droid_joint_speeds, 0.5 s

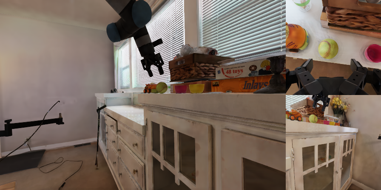R joints -185 -55 91 -151 -91 2, 763 61 103, 42 -6 -91, -13 -99 0, 80. Camera 233 -449 14, 65 76 -3, 76 -65 -3

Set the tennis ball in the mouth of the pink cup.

[0.00, 0.00, 0.00, 0.00, 0.00, 0.00, 0.06]
